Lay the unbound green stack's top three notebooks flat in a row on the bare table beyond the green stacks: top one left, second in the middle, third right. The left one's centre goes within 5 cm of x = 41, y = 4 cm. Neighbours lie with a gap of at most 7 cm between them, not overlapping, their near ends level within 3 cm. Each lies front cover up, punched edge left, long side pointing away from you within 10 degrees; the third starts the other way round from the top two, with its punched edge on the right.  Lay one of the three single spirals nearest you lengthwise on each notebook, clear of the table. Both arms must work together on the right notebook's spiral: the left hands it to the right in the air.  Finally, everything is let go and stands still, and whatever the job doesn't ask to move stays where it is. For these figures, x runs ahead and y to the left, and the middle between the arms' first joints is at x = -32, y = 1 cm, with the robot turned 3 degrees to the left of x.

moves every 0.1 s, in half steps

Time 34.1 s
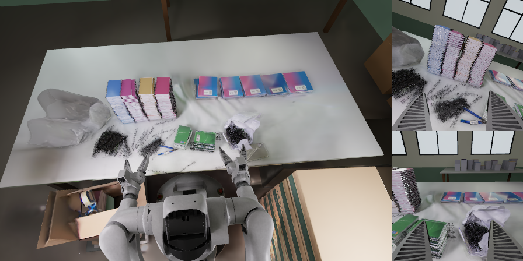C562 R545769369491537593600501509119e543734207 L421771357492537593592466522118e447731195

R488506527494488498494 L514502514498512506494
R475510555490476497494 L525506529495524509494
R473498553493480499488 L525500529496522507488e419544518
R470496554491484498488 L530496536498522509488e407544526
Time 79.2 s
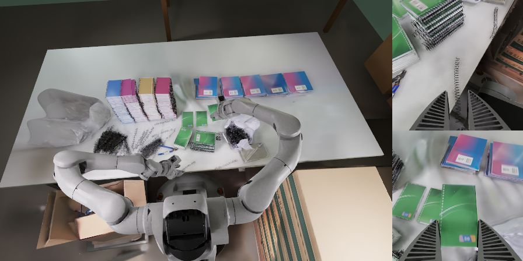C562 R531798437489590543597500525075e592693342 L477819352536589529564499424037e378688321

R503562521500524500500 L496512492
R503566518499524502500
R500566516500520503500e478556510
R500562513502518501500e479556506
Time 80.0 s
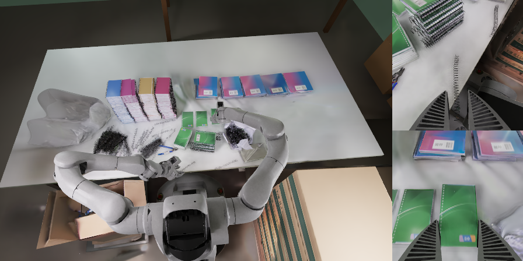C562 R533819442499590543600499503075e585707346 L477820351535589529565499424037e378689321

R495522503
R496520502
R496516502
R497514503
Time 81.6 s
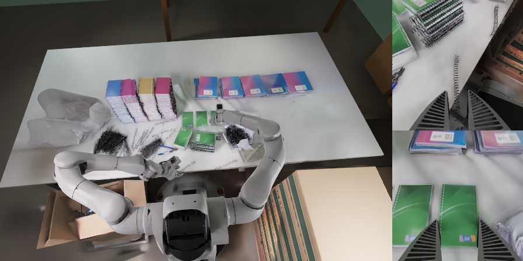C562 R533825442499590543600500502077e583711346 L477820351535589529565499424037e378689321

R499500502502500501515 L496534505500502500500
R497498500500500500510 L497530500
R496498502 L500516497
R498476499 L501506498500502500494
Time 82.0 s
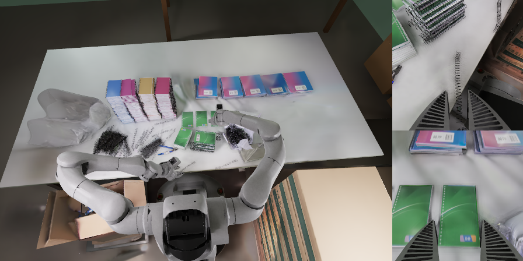C562 R532824442499590544600500502087e583711346 L476824352536589529564500423035e379692322

R500452494 L501502498500502500494
R498432487500492500494 L501502498499500502488
R497426485500484500494 L501500498499500502488
R503438490500484500488 L500500500500500500488
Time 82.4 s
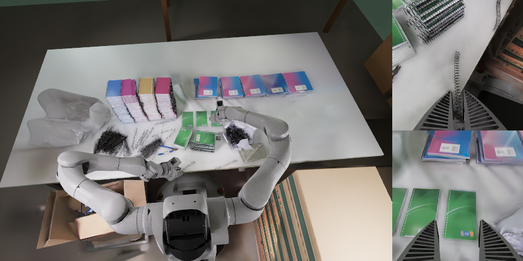C562 R531812440496590544600500509079e588705344 L477825352535589529564500423018e380692323

R503440487500484500488e530478483 L499500502500500500489
R503434484500482500488e531478479 L500500500500500500491
R503444484500486500488 L500500500500500500494
R500438479500480500488 L500476500500500500495
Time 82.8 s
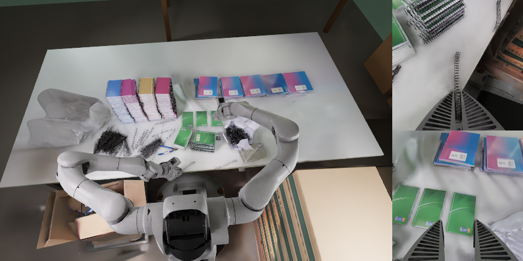C562 R532801437491590543598500521058e593700341 L477824352536589529564499423009e379691322

R493424471500472500488 L500450500500500500495
R495434469500474500488 L499430504500500500504
R496454471500478500491 L498424506
R495464469500480500500 L498422506e477466465
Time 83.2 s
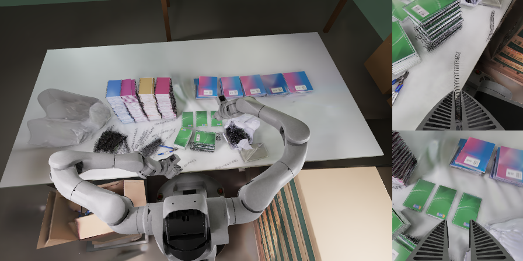C562 R530790430483590540593500537042e598695337 L477811352536589528564499423009e377684318

R497478479500488500500 L498450506e484484476
R495484478500488500500e514504486 L497456503500502500500
R492484469500482500500e517506483 L504440508500506500500
R492492457498480499500 L507426516502510501500
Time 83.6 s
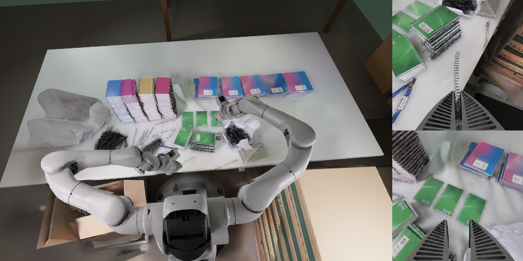C562 R529786425479590539588500547042e601694334 L477800353537589527562499421009e375678315

R496496471498488499500 L504452511502506501500
R493490468500484500500 L512464529502518501500e509478505
R489488454500474500500 L523462541500530500500
R491490461500480500500 L513478534500522503500
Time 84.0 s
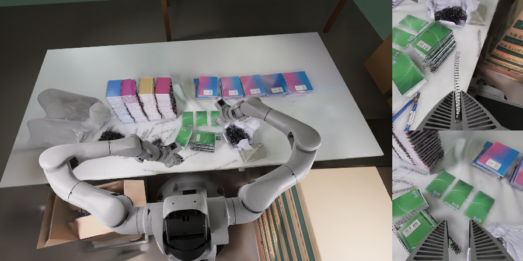C562 R527785418474590535581500559042e604694331 L481791358540589522550499414009e377672316

R489490460500480500500 L515488538500524503500
R484490447500474500500 L526490550500536500500
R485490437500470500500 L528490560502540501500
R485490437500470500500 L530492557502538501500
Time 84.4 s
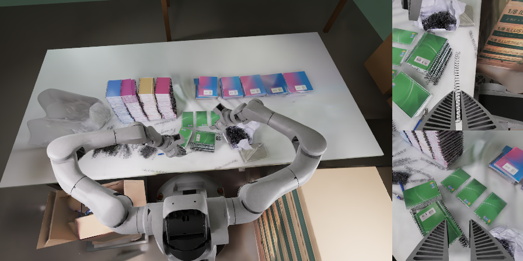C562 R524783409469590531570500571042e606694327 L484790366543589513531499405008e383669322

R486490436498470499500 L536492557501538498500
R487492434498468499500 L536492559500540500500
R486492436500468500500 L538492558500540500500
R485492435499470502500 L538490558501540498500e561518549
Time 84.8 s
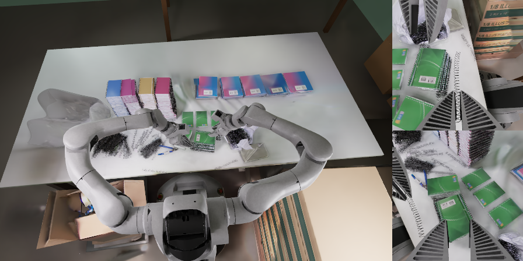C562 R521781395462590522550500587042e610694322 L490787379545589499500499400008e396668333

R483492436499470502500 L537492555501540498500e565528547
R482490443500472500500 L532500548498536499500
R487494463500482500500 L525500529500522500500
R481508479500488500500e499510502 L514500512500508500500
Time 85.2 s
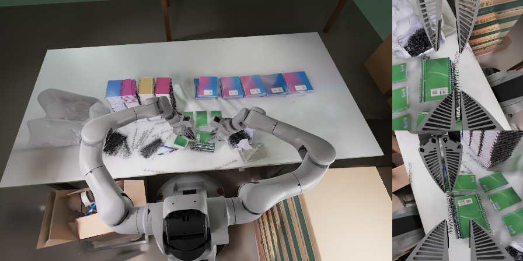C562 R519779387459590516535500594042e611694319 L495786387544589490480499402008e407672340

R477518483500490500500 L504500501
R475526477497490500500
R477520481499490502500
R488514487499494502500
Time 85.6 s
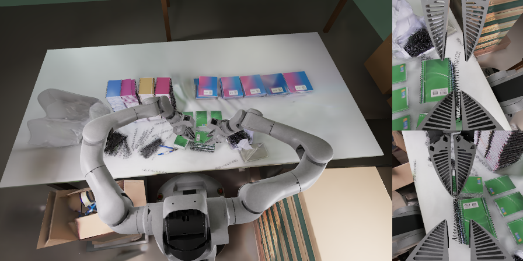C562 R515783384458590514530500595042e610696321 L495786387544589490480499402008e407672340

R491514492
R490514497
R490514499
R491512498
